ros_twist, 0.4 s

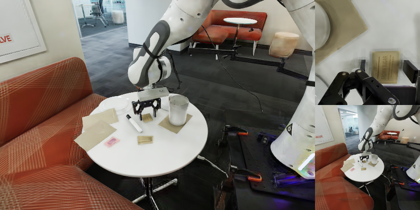R 566 -177 11, -7 9 -99, 84 54 -1, 67. Camera 375 496 566, 17 -81 -57, -98 -21 1

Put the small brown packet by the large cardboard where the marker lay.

twist: {linear: {x: 0.000, y: -0.002, z: 0.001}, angular: {x: 0.00, y: 0.00, z: 0.00}}
gripper: {position: 0.066}
